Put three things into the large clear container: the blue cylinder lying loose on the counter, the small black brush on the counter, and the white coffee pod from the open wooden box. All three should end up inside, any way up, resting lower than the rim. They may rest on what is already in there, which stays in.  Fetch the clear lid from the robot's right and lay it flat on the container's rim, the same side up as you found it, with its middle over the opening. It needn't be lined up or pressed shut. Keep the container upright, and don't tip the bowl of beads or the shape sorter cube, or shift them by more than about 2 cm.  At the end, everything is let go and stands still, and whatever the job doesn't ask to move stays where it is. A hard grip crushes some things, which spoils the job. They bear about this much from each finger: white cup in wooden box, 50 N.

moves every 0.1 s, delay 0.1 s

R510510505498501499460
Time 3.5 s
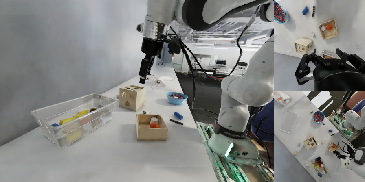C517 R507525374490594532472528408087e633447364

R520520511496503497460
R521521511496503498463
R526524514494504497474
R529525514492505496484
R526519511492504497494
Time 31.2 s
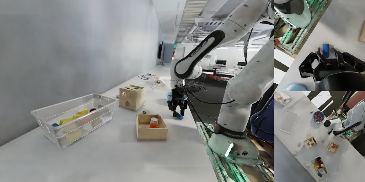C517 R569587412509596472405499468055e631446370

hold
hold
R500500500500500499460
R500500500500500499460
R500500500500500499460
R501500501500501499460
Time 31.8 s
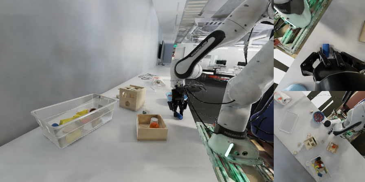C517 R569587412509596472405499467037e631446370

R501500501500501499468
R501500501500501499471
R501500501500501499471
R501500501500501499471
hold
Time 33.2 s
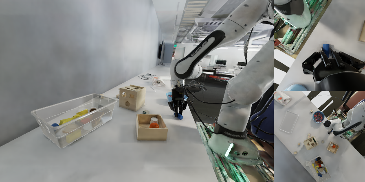C517 R569587412509596472405500469028e631447370

R482471506
R473469505
R464471500502498502490
R458473495502496503490
R453475490501495504490
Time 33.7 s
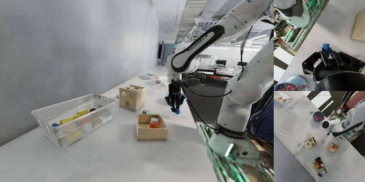C517 R562578414510596473406501467028e631447369

R450478488501494505490
R448480488501494505490
R448482488500494505490
R447484488500493505490
R446485488500493504490
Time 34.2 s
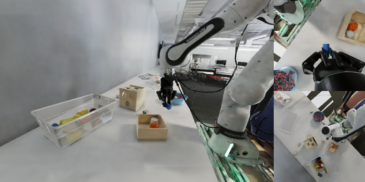C517 R546570411507597478409498460028e630446370

R446485489500493504490
R445486489500493504490
R445486488500493504490
R446487488500494504490
R445487488501494504490
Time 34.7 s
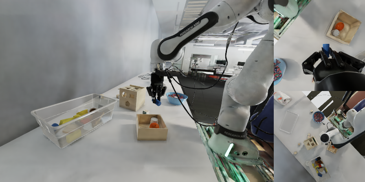C517 R529564408505598482413495451028e623446373

R445487488501493504490
R445487489501493504490
R444488489501493504490
R444488490501493504490
R445489491502493504490
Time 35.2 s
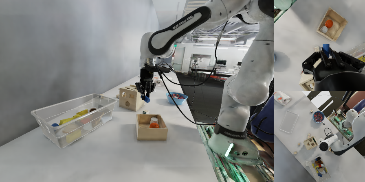C517 R512558404502599484418492443028e615446376

R445489492503492503490
R445490493503492503490
R445490492503492503490
R445491492503492503490
R445491492503492502490
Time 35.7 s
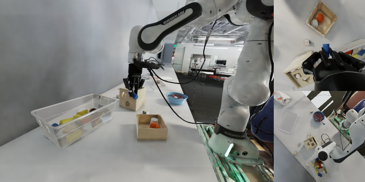C517 R494553400498599488424490435028e605447379

R445491492503493502490
R444492492503493502490
R443494492504492502490
R444495491504492502490
R443497491504492502490
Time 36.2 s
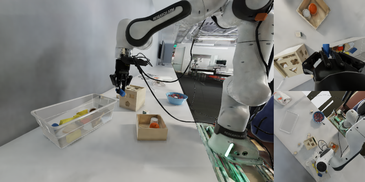C517 R477548397495600492431491428028e594450382

R442499490503492502490
R442500491503492502490
R441504491503492502490
R441507490504492502490
R441509490504492502490
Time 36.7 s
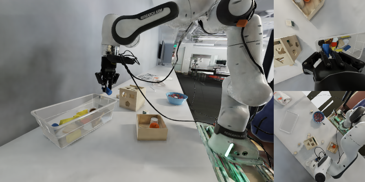C517 R459547394493600496439492421028e581456385

R442516489504492501490
R444522489504493501490
R446527490503493501490
R454536491503495501490
R462543493502496501490
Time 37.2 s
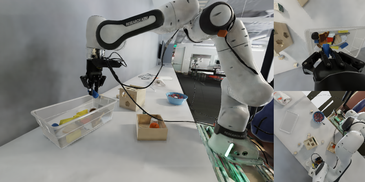C517 R442552391491600499446495416028e567465387

R469545494502497501490
R475535496501498502490
R480531497501498502490
R484526497501498503490
R487524497502498503490
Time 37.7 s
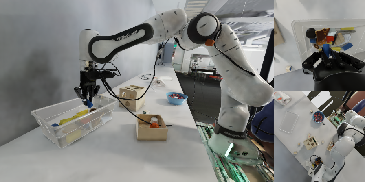C517 R436565390493600499447495415028e559473388

R489522497502498503490
R491520497502499502490
R492518497502499502490
R493517497502499502490
R493516497502499503490
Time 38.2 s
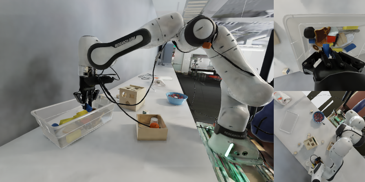C517 R435571390492600499447495415028e557476388

R493516497502499503490
R494516497502499502490
R495513497502499502490
R495511497502499502490
R495508497502499502490
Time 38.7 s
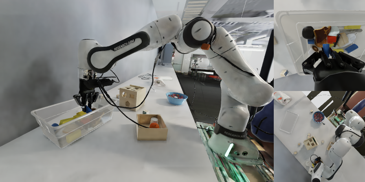C517 R434574390492600499447495415028e556477388

R495507497502498502490
R495506498502498502490
R495506498502498502490
R496506498502499502490
R498505498
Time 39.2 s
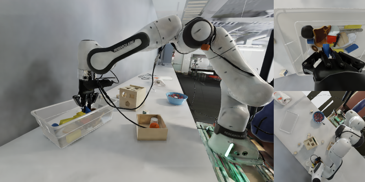C517 R433575390491600499448495415028e555478388

R500503499
hold
R501499502
R501498502
R502498501
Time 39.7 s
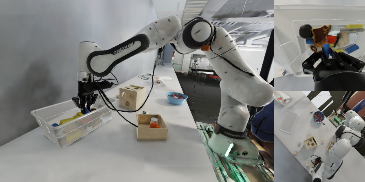C517 R433576389490600501448495414028e555478387

R501498500
R501498500
R501498500
R501498500
R501498500
R501498500
R502498500
R502499500
R502500499
R502500499
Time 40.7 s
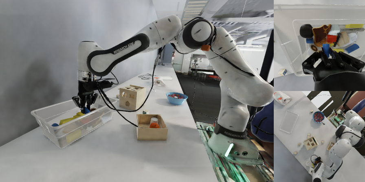C517 R433576390490599501448495415028e555478387

R502501499
R502500499
R501500499
hold
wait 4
R500500500500500500529
